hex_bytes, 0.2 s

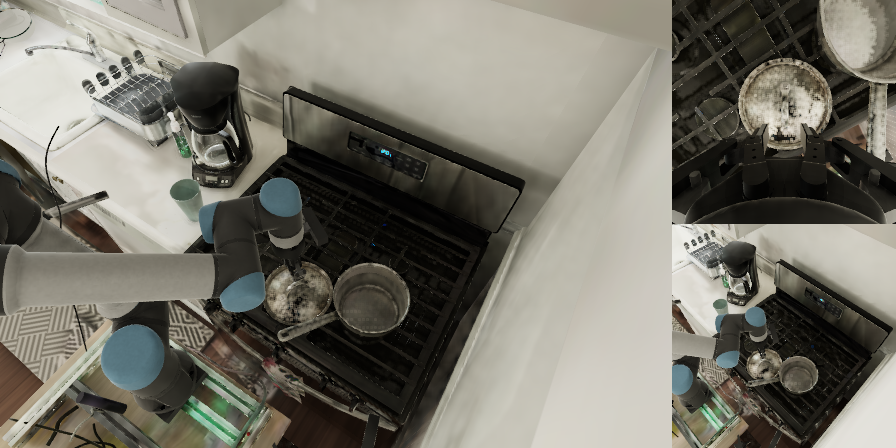R -101 862 473, 0 100 0, 46 0 -89, 38. Camera 1036, 1 82 58, 100 -1 0

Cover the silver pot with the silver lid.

80E8069258008008008C6
